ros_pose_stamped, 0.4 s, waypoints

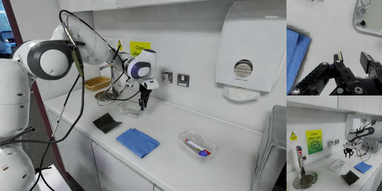R 643 45 100, -1 14 -99, 92 38 5, 38. Camera 46 -538 574, 65 63 -43, 69 -72 -2
pose: {position: {x: 0.6428, y: 0.0454, z: 0.1003}, orientation: {x: -0.553, y: -0.830, z: -0.058, w: 0.043}}
gripper: {position: 0.0377}

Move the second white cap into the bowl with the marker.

pose: {position: {x: 0.6664, y: 0.2115, z: 0.0887}, orientation: {x: -0.342, y: -0.938, z: -0.021, w: 0.057}}
gripper: {position: 0.0378}
